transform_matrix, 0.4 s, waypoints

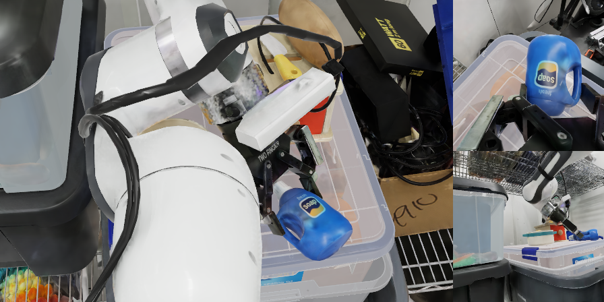R 604 -129 277, -48 -44 -76, -67 74 -1, 72. Camera 146 -5 1009, 61 -4 -79, -6 -100 0
matrix: -0.572 -0.668 -0.476 0.604 -0.501 0.744 -0.442 -0.129 0.650 -0.014 -0.760 0.277; gripper: 0.072

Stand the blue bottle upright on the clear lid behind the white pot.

matrix: -0.725 -0.651 -0.224 0.586 -0.602 0.757 -0.254 -0.128 0.336 -0.049 -0.941 0.311; gripper: 0.032
